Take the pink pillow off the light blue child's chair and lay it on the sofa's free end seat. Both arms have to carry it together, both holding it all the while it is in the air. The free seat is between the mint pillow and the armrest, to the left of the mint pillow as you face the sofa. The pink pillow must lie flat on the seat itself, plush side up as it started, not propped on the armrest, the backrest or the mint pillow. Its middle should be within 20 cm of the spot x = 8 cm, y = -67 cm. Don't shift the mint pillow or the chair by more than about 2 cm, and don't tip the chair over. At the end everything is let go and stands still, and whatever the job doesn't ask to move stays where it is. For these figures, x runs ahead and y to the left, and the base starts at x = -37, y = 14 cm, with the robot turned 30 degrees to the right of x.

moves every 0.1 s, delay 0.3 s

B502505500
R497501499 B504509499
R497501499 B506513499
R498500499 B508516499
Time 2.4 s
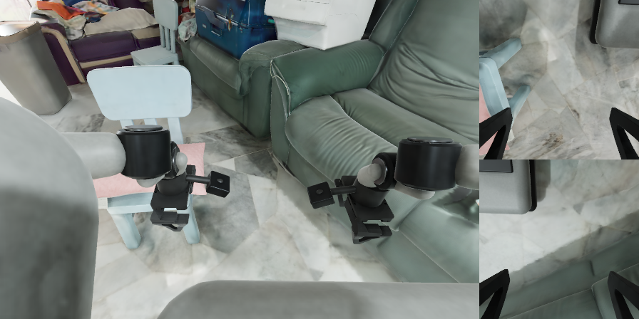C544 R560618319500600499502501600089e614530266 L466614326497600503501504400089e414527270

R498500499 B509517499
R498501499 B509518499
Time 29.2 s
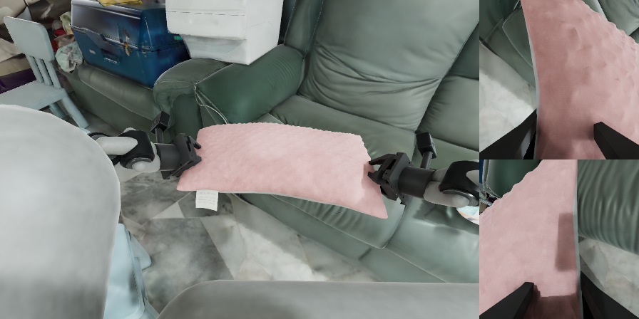C544 R570603345454550573565575489033e619519251 L478604357560555558571430493036e410534267

R488495498501497503490 L509494498501502498490 B519498490
R489496498500498502490 L509493498501502498490 B520498490
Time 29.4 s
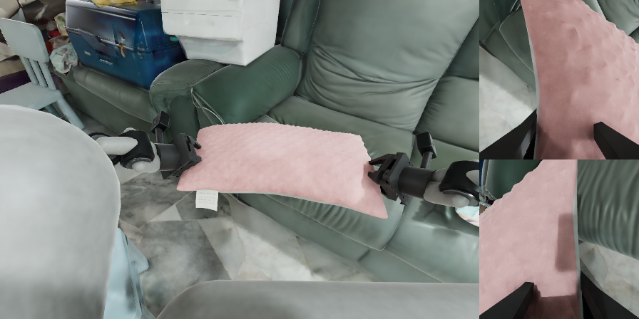C544 R570603345454550573565575489033e619519251 L478604357560555558571430493036e410534267

R489496498500498502490 L509494498501502498490 B520498489
R488496497500497503490 L509494498501503498490 B520498489
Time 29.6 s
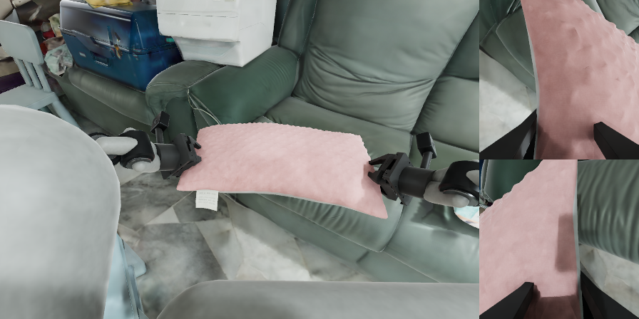C544 R570603345454550573565575489033e619519251 L478604357560555558571430493036e410534267

R488496497500497503490 L509494498501503498490 B520498489
R489496497500498502490 L509494498 B519498489
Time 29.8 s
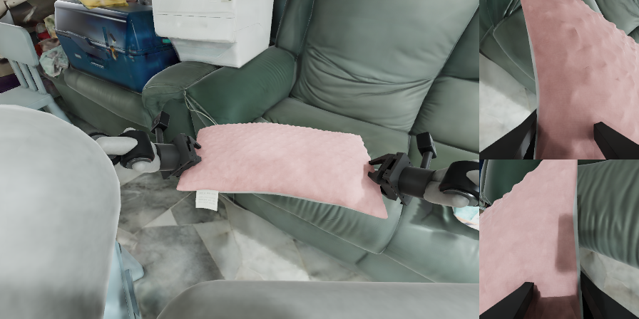C544 R570603345454550573565575489033e619519251 L478604357560555558571430493036e410534267

R489496497500498502490 L510494497 B519498490
R489496498500498503490 L510495497500502498490 B519498490
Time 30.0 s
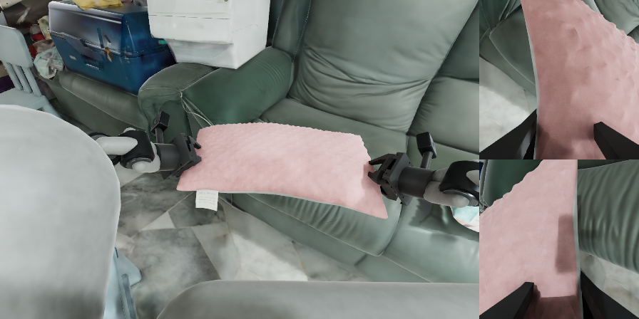C544 R570603345454550573565575489033e619519251 L478604357560555558571430493036e410534267

R488495498501497503490 L510494497 B519498490
R488496498500497502490 L509494498501502498490 B520498489
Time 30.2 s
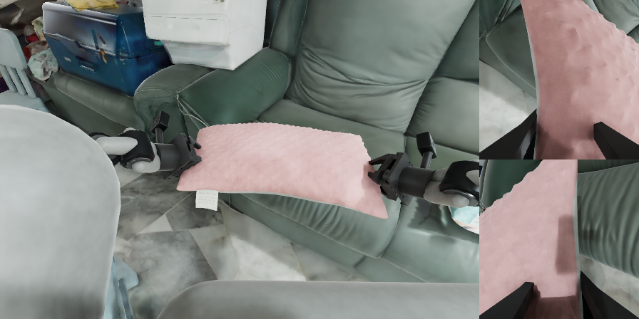C544 R570603345454550573565575489033e619519251 L478604357560555558571430493036e410534267

R489496497500498502490 L509494498501502498490 B520498489
R489497497500498503490 L509494498501502498490 B520498489
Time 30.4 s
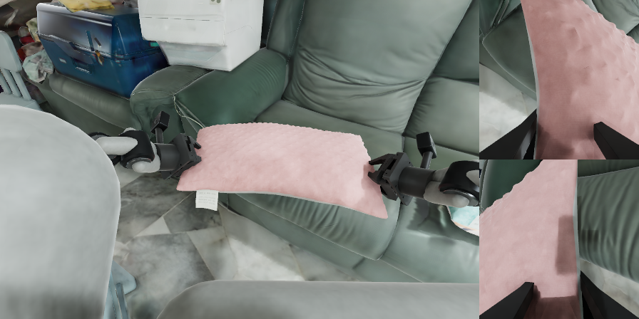C544 R570603345454550573565575489033e619519251 L477604357560555558571430493036e410534267

R488496497500497503490 L509494498501502498490 B520498489
R489496498500498502490 L509493498501503498490 B519498490
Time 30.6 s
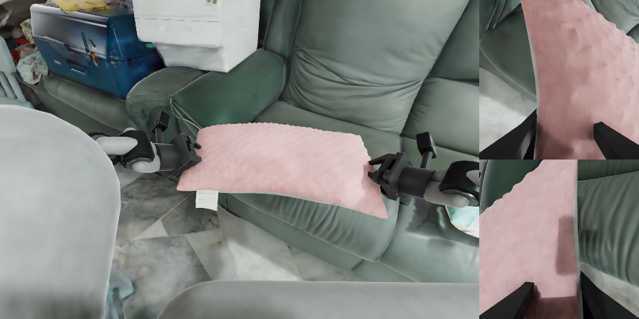C544 R570603345454550573565575489033e619519251 L477604357560555558571430493036e410534267

R489496497500498502490 L509494498501503498490 B519498490
R488496497500497503490 L510494498501502498490 B519498490
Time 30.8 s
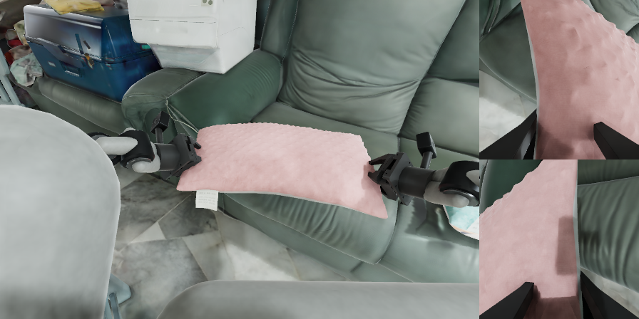C544 R570603345454550573565575489033e619519251 L477604357560555558571430493036e410534267

R488495498501497503490 L509494497 B519498490
R489496497500498502490 L509494498501502498490 B520498490
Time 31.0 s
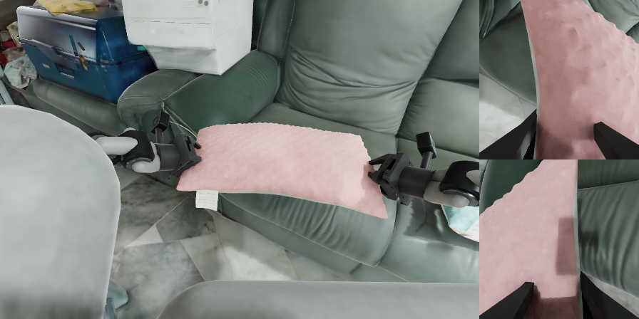C544 R570603345454550573565575489033e619519251 L477604357560555558571430493036e410534267

R489496497500498502490 L509493498501503498490 B520498489
R489496498500498502490 L509493498501503498490 B520498489
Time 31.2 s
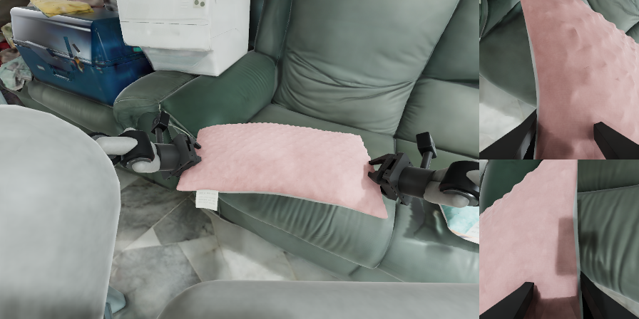C544 R570603345454550573565575489033e619519251 L477604357560555558571430493036e410534267

R488495498501497503490 L509494498501502498490 B520498489
R488496498500497503490 L510494497501502498490 B520498489
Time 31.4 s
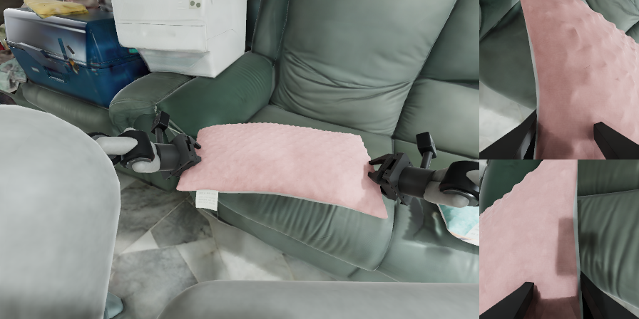C544 R570603345454550573565575489033e619519251 L477604357560555558571430493036e410534267

R489496498500498502490 L509494498501502498490 B519498490
R489497497500498502490 L509493498501503498490 B519498490
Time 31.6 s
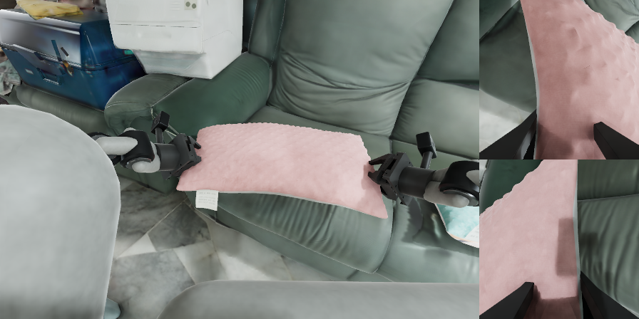C544 R570603345454550573565575489033e619519251 L477604357560555558571430493036e410534267

R488496497500497503490 L510493498501503498490 B519498490
R488496497500497503490 L509494498501502498490 B519498489
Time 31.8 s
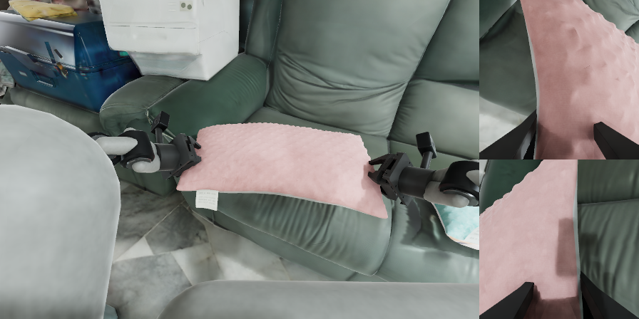C544 R570603345454550573565575489033e619519251 L477604357560555558571430493036e410534267

R489496497500498502490 L510494498501502498490 B520498489
R489496497500498502490 L509494498501502498490 B515499493
